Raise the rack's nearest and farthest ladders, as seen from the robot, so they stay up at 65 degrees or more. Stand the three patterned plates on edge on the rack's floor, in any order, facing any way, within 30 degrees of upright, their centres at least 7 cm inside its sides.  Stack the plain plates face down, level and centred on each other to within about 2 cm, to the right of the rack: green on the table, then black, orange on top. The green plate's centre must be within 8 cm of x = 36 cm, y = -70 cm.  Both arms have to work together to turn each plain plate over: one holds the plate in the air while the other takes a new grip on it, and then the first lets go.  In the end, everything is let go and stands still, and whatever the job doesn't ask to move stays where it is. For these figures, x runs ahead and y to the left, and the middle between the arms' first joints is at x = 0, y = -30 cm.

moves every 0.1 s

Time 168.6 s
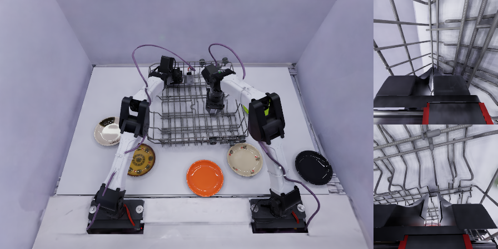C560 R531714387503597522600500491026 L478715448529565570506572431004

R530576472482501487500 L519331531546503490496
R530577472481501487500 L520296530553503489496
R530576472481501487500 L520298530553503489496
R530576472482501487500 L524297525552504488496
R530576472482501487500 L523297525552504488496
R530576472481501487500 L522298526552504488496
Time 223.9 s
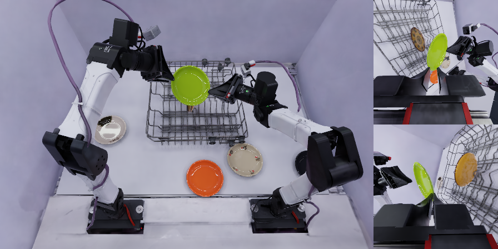C560 R521657375417513555532591525004 L485638372563562547577443472022

L502507504501500500518
L505515507501501500518
L508523510501501500513
L510527512
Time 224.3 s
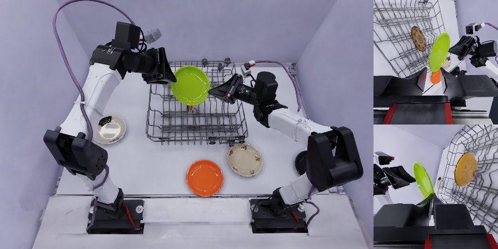C560 R521657375417513555532591525004 L485643373563563546577443473039

L511523513503502499500
L511519514503502499500
L511513512504502499500
L510511510503502499500
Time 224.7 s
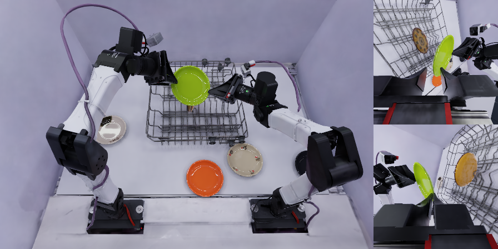C560 R521657375417513555532592525004 L486647376563562547577443472039

L510512506
L509511504
L508510503
L508509503
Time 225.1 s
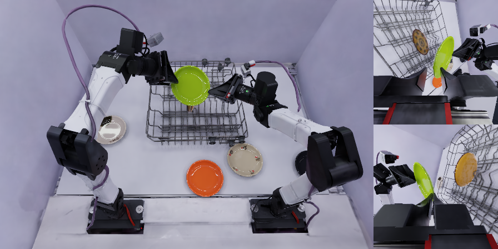C560 R521657375417513555532592525004 L486647377563561548577443471039

L508509502
L508509502
L506509501
L504507501
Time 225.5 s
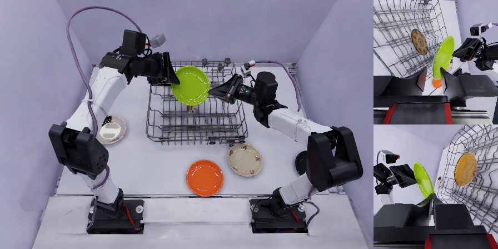C560 R521657375417514555532592525004 L488650377564561547577443470039

L501503501
hold
hold
hold
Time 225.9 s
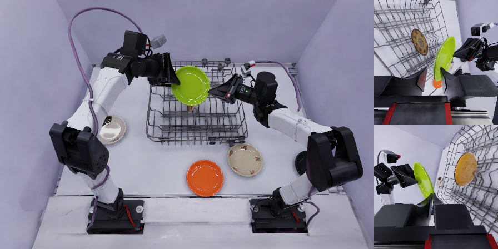C560 R521657375417514555532592525004 L488650377564561547577443470039

hold
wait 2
L500499499500500500460
L500499499500500500460
L500499499500500500475
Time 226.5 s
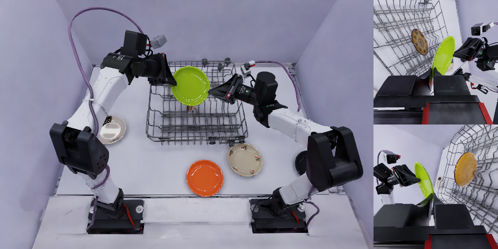C560 R521657375418514555532592524004 L488650377564561547577444470005

hold
hold
L500498500499500499495
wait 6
L501498499
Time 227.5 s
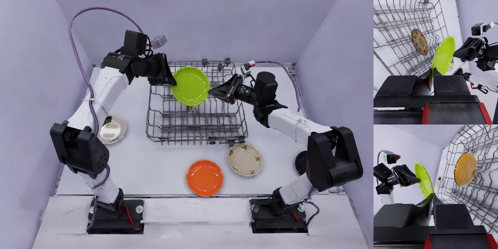C560 R521657375418514555532592524004 L488650377563562547577444470005

L501498499
L501498499
L501498499
L501498499
L501498499
L501498499
L501498498
L501498499
L501498499
L501498499
L501498499
L501498499
L501498499
L502498499
L502499499
L501498499
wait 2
R500500500500500499536 L501499499
R500500500500500499537 L501499499
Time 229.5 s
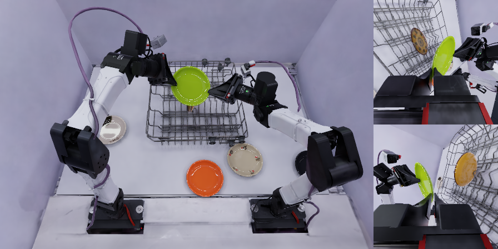C560 R521657375418514555532591525024 L489650377565561545576441471005

R500500500500501500530
L496501503503499503496
L495502505504498504496
L495502505504498504496
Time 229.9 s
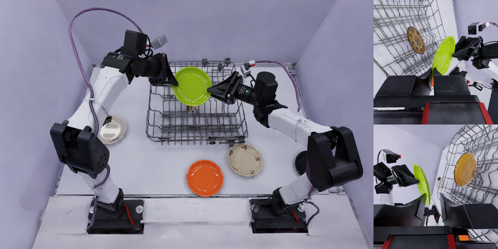C560 R521657375418514555532591526040 L490649376567560544574439471005

L495502505503498504496
R517496493 L495502505503498504496
R534492487500500500500 L496501504503499503496
R541486482516499493500 L500499504510505504496
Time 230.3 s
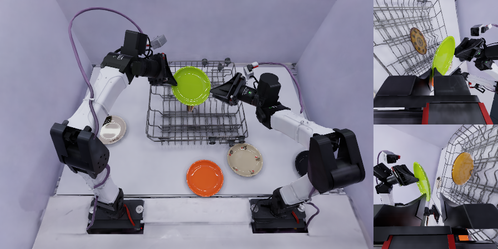C560 R524658374418515556533591524040 L489650377564561546576441471005

R540479480534497486500 L505497504518511505496
R522478481548494478500 L511494505528519508496
R510482487555494474500 L516492504536525510496
R503484494554495474500 L520488504541528511496
